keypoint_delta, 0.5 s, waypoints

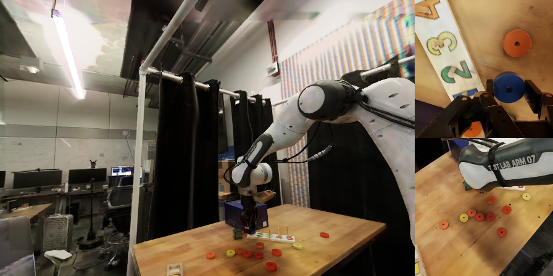R 188 323 838, 2 100 4, -70 4 -72, 36. Camera 379, 1 -14 99, 100 5 0

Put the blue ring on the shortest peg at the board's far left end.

R516503549470503466521498518
